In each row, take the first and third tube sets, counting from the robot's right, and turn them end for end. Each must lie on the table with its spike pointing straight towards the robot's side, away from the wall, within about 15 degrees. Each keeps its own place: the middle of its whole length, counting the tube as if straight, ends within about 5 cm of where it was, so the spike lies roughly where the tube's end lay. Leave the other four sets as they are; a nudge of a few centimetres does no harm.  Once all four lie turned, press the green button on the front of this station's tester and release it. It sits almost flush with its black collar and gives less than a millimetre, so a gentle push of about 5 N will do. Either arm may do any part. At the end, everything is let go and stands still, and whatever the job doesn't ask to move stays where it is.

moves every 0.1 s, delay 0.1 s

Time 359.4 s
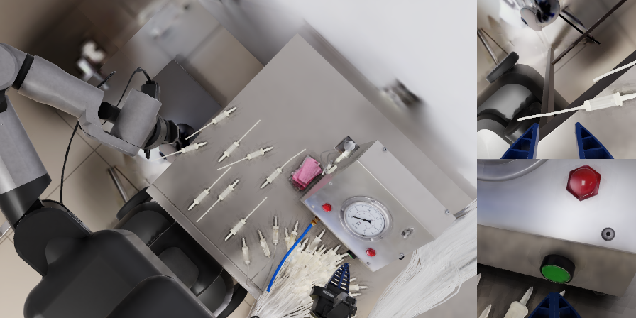C586 R573794201543543580588501452000e489737113 L451782286504600504600496509027e397675299

hold
hold
hold
hold
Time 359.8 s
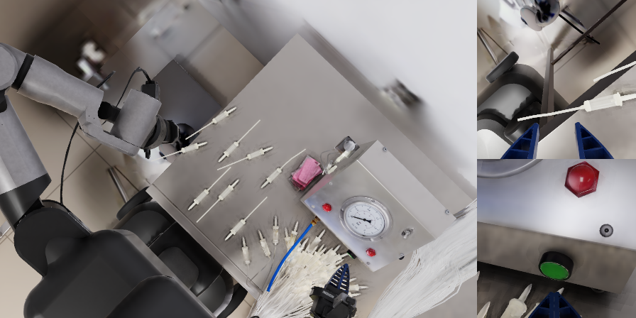C586 R573794200543543579588500452000e490736113 L451782286504600504600496509027e397675299

hold
R502502505
R503503510
R503502512499500500500
R503502509
R502500508
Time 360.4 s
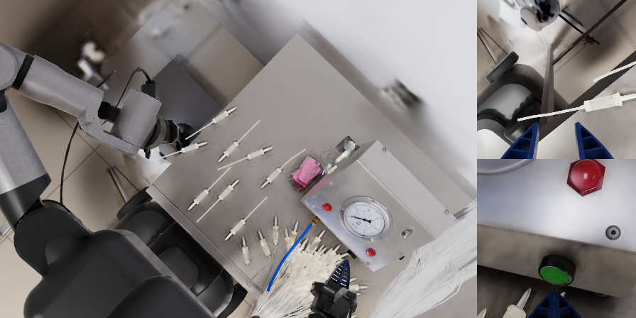C586 R574796203543545578588500452000e491738114 L451782286504600504600496509027e397675299

R503500507
R504500506
R503499505
R503499504
